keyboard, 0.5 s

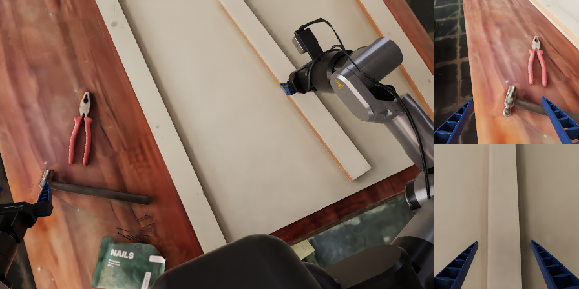R 207 849 412, -25 88 40, 84 0 54, 82. L -437 801 114, -10 61 79, 99 -1 13, 101. Camera 912, 0 96 26, 100 0 0

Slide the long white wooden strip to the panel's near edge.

R> a9 f31 w14 x1
